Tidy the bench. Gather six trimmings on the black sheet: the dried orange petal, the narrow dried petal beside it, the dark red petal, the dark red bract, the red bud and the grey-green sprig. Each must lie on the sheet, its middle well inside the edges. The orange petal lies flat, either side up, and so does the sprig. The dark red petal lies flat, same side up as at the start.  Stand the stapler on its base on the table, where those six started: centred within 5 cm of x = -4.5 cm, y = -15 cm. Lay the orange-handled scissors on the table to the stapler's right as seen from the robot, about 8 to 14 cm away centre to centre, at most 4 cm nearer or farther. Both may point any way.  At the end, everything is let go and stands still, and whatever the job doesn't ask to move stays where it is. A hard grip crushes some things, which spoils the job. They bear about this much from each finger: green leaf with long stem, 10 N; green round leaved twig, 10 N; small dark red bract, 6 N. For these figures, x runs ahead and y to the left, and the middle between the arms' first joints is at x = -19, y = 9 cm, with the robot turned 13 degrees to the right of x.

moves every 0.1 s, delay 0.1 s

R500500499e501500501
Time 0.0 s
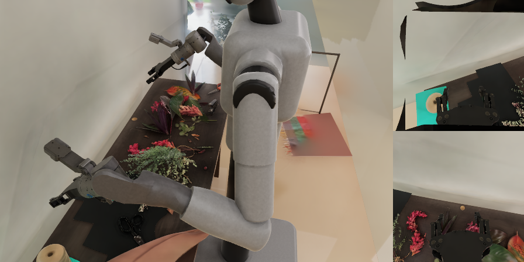C539 R446656535420559495495502600073e567644505 L409659378430560539548499588073e529644343

R499501497502499500500e503499503
R498502493504498500500e507497506
R498503488506496501500e511495509
R498505484507495501500e515493512
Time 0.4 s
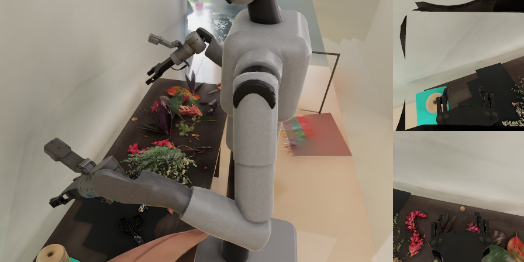C539 R445656533419559496493499600073e568644507 L409659378430560539548499588073e529644343

R499507479507494500500e517490515
R501509473507494500500e519488517
R503512468506494501500e521486518
R507517463505493500500e522484519
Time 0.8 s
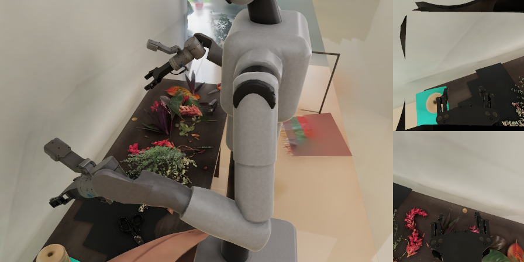C539 R445659523418557495486488598073e576639514 L409659378430560539548499588073e529644343

R512521460503494499500e521482520
R518524458501495498500e521479521
R525528457500496497500e520477521
R532531458498497495500e519476521
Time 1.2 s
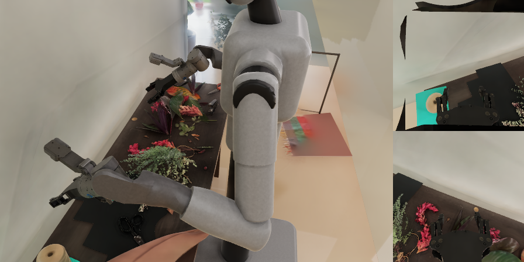C539 R450667507419558492480486597073e584631522 L409659378430560539548499588073e529644343

R540534459496499493500e516474521
R546536464496501491500e514474520
R553537467496502489500e511474519
R558536472496503487500e509474518
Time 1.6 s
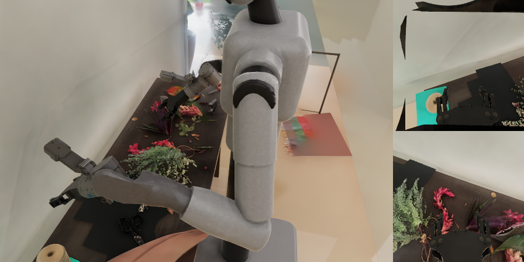C539 R465679495424565490481493598073e589622529 L409659378430560539548499588073e529644343

R562535478497504485500e507475517
R563532484498505485500e504476516
R563528488499505485500e503478514
R561525492500505485500e502481512
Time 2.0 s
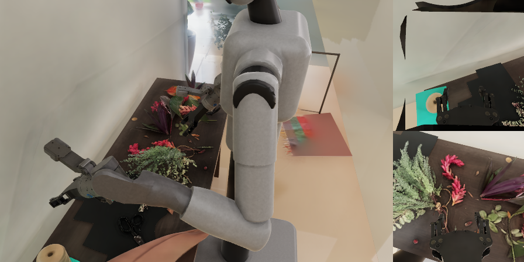C539 R492694487440580494489500599073e592612536 L409659378430560539548499588073e529644343

R554519495500505487500e500484510
R545514497501504489500e500486508
R535510498501502491500e500490506
R521505498500501495500e500493504
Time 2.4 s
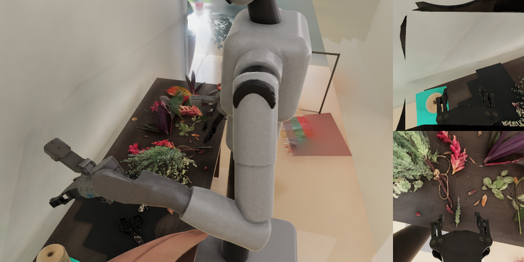C539 R510700486453588498496500600073e592606539 L409659378430560539548499588073e529644343

R509502500e500496502
R503500500
hold
hold
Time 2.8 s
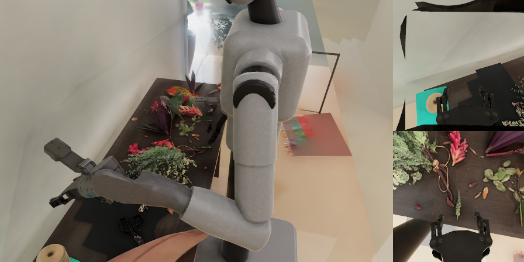C539 R512700486455589498496500600073e592605539 L409659378430560539548499588073e529644343

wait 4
R500504499500502500460
R500507498500504500460
R500508497500505500465
R499504499500503500484
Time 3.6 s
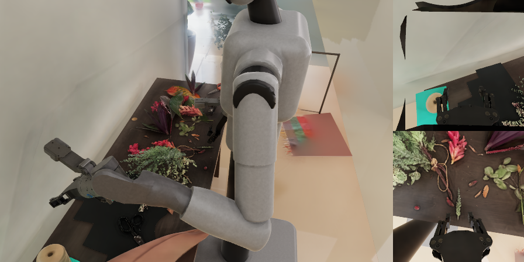C539 R513702485455589500500500600032e593607537 L409659378430560539548499588073e529644343

R499504499500503500494
R498506500500504500500
R499507499500504500500
R499505500500504501500
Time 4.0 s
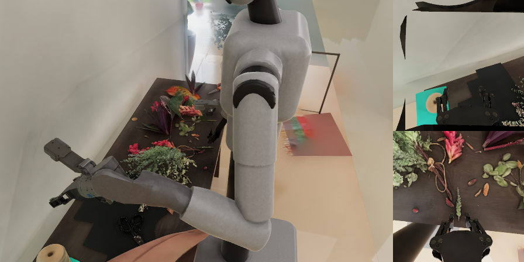C539 R513704485455589502504500600027e594610535 L409659378430560539548499588073e529644343

R499503499
hold
hold
hold
